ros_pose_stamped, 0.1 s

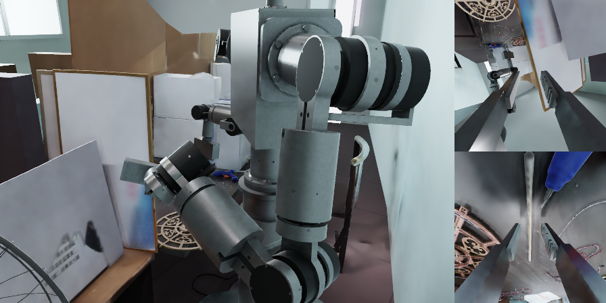R 139 -671 40, 12 7 -99, -53 85 0, 26. L 333 42 359, 8 -96 -26, 95 0 30, 26. Base. Camera 283 876 704, -15 -93 -34, -99 16 0
right_pose: {position: {x: 0.1394, y: -0.6707, z: 0.0403}, orientation: {x: -0.276, y: 0.959, z: 0.019, w: 0.069}}
right_gripper: {position: 0.0263}
left_pose: {position: {x: 0.3334, y: 0.0420, z: 0.3593}, orientation: {x: 0.623, y: 0.494, z: -0.334, w: 0.506}}
left_gripper: {position: 0.0263}
base: {forward: 0.0000, left: 0.0000, turn_left: 0.000}

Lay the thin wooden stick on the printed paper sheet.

right_pose: {position: {x: 0.1399, y: -0.6706, z: 0.0308}, orientation: {x: -0.276, y: 0.959, z: 0.019, w: 0.069}}
right_gripper: {position: 0.0268}
left_pose: {position: {x: 0.3333, y: 0.0417, z: 0.3591}, orientation: {x: 0.623, y: 0.494, z: -0.335, w: 0.506}}
left_gripper: {position: 0.0254}
base: {forward: -0.0001, left: -0.0001, turn_left: 0.000}
